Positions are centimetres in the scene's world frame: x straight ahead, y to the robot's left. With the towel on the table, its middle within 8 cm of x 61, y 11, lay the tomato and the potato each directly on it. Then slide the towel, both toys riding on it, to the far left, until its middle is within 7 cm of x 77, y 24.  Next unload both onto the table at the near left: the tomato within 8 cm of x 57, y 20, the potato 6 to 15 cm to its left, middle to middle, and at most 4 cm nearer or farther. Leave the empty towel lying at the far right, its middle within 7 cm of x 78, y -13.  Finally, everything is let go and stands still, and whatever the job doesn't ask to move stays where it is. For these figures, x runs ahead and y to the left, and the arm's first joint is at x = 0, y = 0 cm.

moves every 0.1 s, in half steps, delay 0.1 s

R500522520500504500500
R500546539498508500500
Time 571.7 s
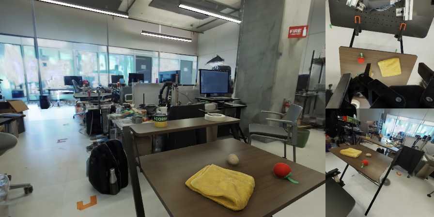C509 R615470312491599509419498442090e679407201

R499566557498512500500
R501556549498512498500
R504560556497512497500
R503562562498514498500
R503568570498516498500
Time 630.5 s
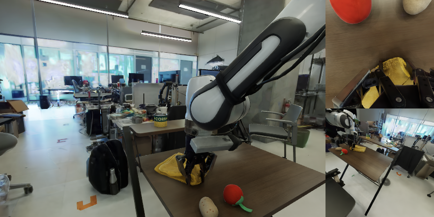C509 R528584372500600499404500471048e597453301

R551488520
R577488530
R595488534
R610488533
R612488529498494498490
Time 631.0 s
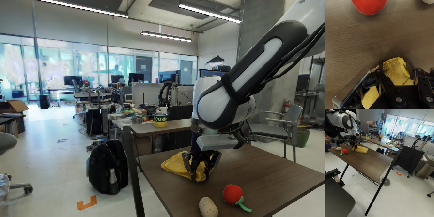C509 R535584379499600500404499473048e600451303

R607488524498494498490
R606488522498494498490
R606488520498494498490
R602488519498494498490
R604488519498494498490
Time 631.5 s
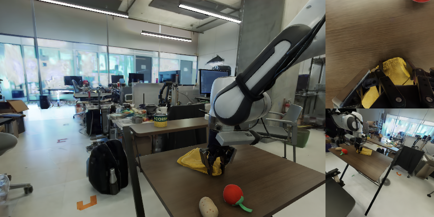C509 R552584387499600501404499473048e606448308

R606488522498494498490
R602488521498492498490
R603486523498492498490
R603486523498494498490
R601486523498494498490
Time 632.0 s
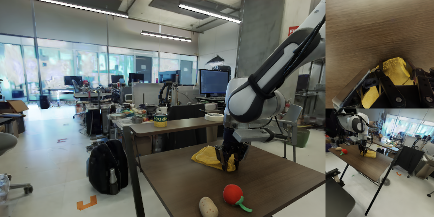C509 R569584394499600500404499473048e614446312

R601486523498494498490
R601486523498494498490
R598486522498494498490
R599486524498492498490
R599486524498492500490
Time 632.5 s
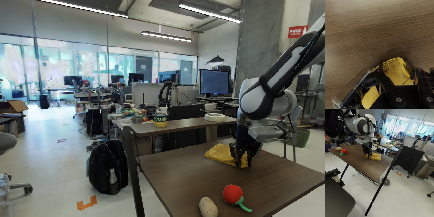C509 R585583402500600500404500474048e621446315

R597488524498494500490
R582486518498494500490
R566486515498494500490
R540486505498494500533
R521486499498494500533
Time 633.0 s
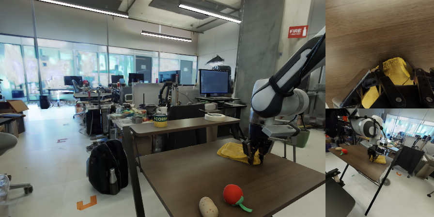C509 R601583407500600500404500474048e627446318

R507486495498494500533
R504486493498492500525
R504450493498492500515
R503414495498494500506
R504382491
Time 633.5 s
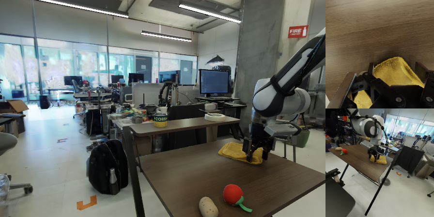C509 R602582409500600501404500472080e629444317

R506364483
R509360477
R512364472
R513370470
R513374470
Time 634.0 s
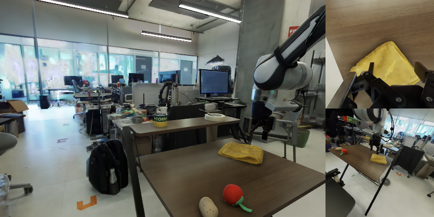C509 R601559411499600501404499471080e630432312

R514414472
R514450474
R515482477
R515500479
R514504483
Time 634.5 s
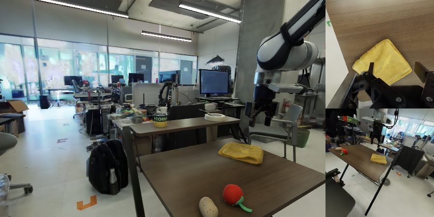C509 R601545409499600500404499471080e632423307

R511498488
R506492493
R503490497
R500490498
R500496500
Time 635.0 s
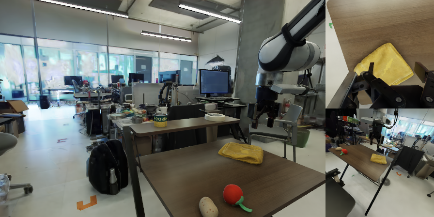C509 R603546407500600499404500470080e632423307

hold
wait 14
R499500504
R499498504
R499498504
hold
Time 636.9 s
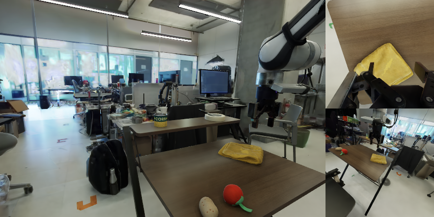C509 R603545407500600499404500470080e632422306

done
